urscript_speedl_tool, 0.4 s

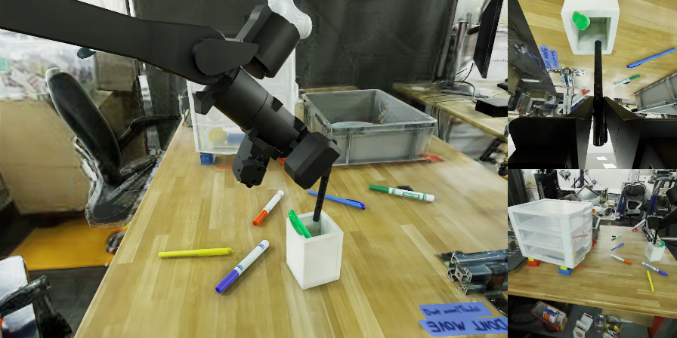R 90 210 418, 68 71 18, -26 1 96, 10. Camera 401, -2 45 90, 100 5 0

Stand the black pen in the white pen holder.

speedl(in_tool([0.079, -0.002, 0.077, -0.02, 0.09, 0.02]), a=5)
rq_move(255)
